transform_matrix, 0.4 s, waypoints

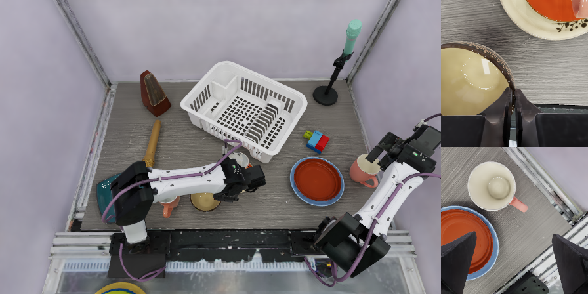R 185 -485 208, 44 -42 -79, -70 -71 0, 88. L 142 27 98, 39 13 -91, -10 -98 -18, 5. Camera -168 14 966, 50 2 -87, 0 -100 -2
right matrix: 0.564 -0.702 0.435 0.185 -0.559 -0.712 -0.424 -0.485 0.608 -0.004 -0.794 0.208; gripper: 0.088
left matrix: 0.915 -0.095 0.391 0.142 -0.157 -0.979 0.127 0.027 0.371 -0.178 -0.911 0.098; gripper: 0.005

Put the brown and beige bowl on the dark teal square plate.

right matrix: 0.564 -0.702 0.435 0.185 -0.559 -0.712 -0.424 -0.485 0.608 -0.004 -0.794 0.207; gripper: 0.089
left matrix: 0.930 0.217 0.297 0.177 0.130 -0.949 0.286 0.100 0.344 -0.227 -0.911 0.183; gripper: 0.000
